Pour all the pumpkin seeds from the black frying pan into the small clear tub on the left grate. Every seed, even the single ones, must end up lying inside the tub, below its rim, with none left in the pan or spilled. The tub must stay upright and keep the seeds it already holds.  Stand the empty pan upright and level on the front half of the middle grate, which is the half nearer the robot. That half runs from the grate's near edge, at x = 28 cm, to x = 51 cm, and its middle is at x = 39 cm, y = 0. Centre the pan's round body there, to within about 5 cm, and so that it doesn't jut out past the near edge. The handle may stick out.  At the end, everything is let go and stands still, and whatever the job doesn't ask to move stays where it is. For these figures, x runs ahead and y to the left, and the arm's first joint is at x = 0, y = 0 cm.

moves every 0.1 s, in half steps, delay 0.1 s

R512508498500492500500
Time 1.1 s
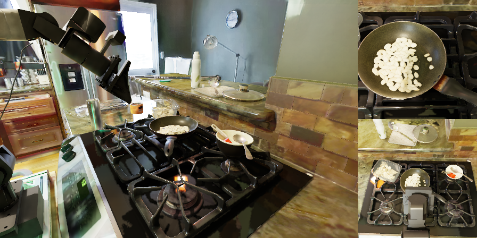C520 R458535391567563540552499415073

R522518495501482497500
R540532493501468497495
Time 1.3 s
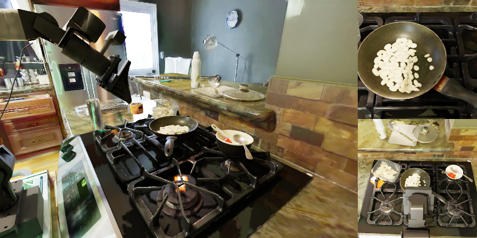C520 R459534391567562541553499415073

R549550495501458497495
R551570501498448501494
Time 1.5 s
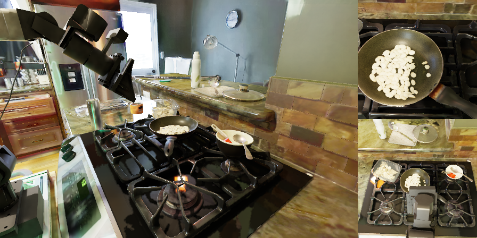C520 R463534388567559545557499418069

R548578506498442501500
R546574506500438500500
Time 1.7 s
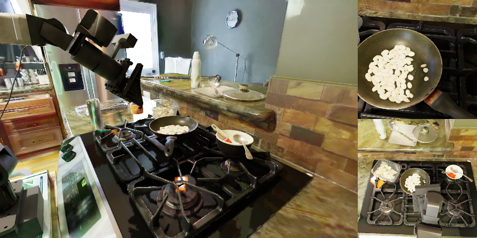C520 R468538387562560551564499423067

R544566507503436497500
R544562507505436496494
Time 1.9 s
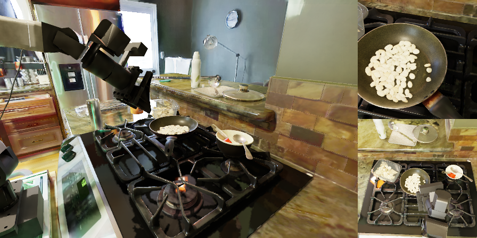C520 R472543386555560558573499432066

R547550508508436493494
R549540507510436491495
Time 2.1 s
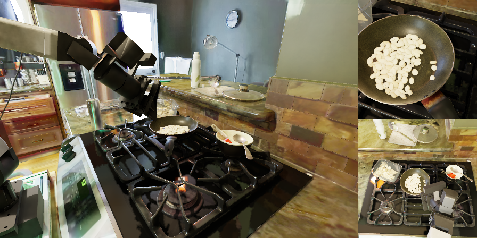C520 R476549385546560565581500442060

R544540505510440493500
R521534506508454498500
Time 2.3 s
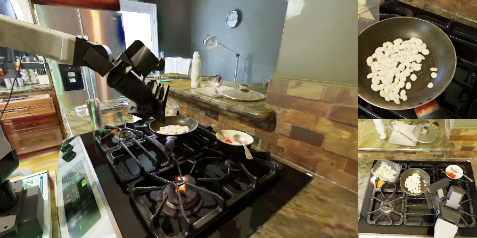C520 R482551384539557572588498453059

R510536505506458500500
R501534504506462504500
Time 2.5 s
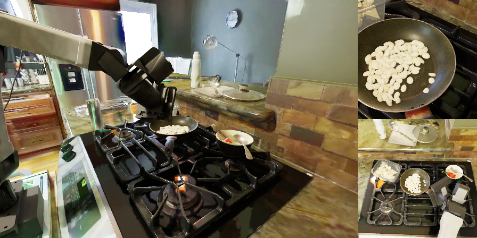C520 R486553384533556576593497463058

R509534501506466504500
R507538496504472507500
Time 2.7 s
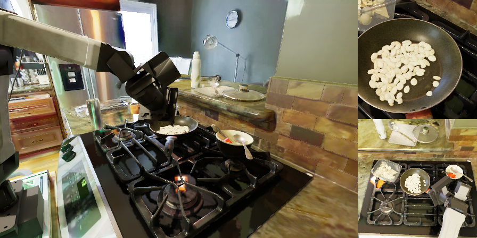C520 R488554384527555579596495471058

R497538497505476509495
R493534498505478509495
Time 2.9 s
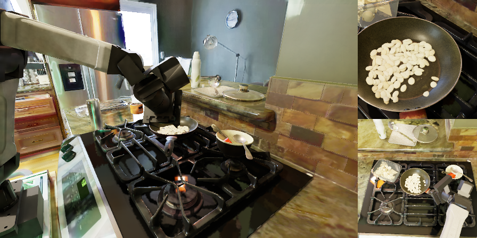C520 R490556384522554581597495477057

R494528500505480509500
R496528499505482509500
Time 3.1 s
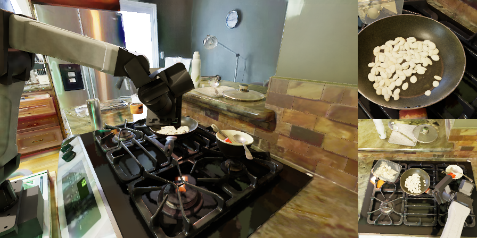C520 R491557383519554582598495481051

R497528497505484509500
R495530497503486510500
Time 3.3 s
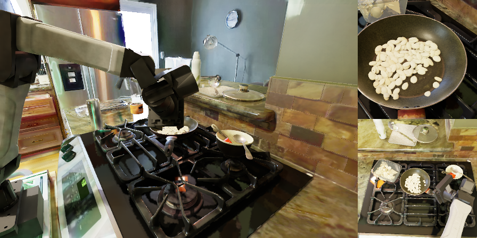C520 R492558383516553583599494485052

R491528497504490511500
R487524500504494511500
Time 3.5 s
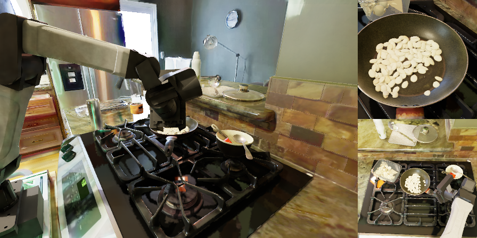C520 R493559383513553584599494488052

R485520500504496511500
R487518500503498510500
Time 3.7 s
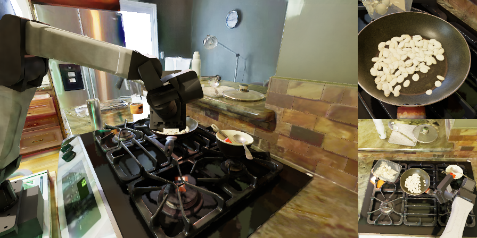C520 R493559383512553584599495489052

R489518499503498510500
R492518501503498510500
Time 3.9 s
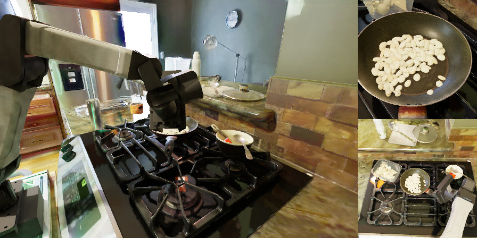C520 R492559383512553584599495490052

R492518501503498510500
R496514499502500508500
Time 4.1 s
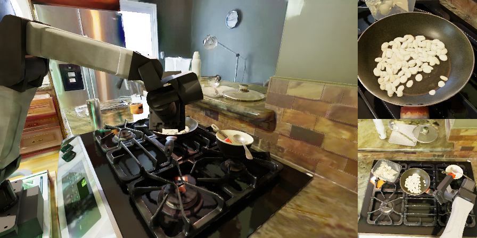C520 R492560383510553584599497490052

R497506499
hold
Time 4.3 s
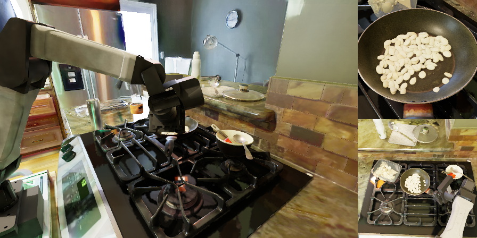C520 R491562383509553585600499490052

R500496500
hold
